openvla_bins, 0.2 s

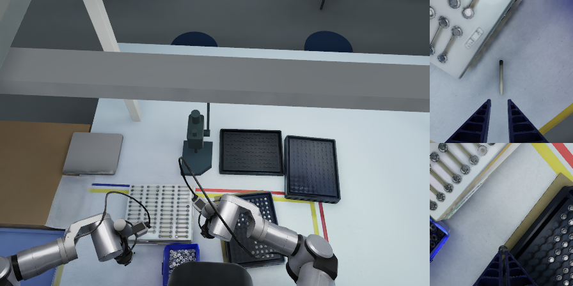R -2 303 1162, -18 30 94, 70 -63 34, 6. L -322 390 1130, -1 45 89, 61 71 -35, 21. Camera 1280, 2 -46 -89

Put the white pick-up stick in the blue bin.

109 116 133 128 128 128 0 121 140 138 128 128 131 55
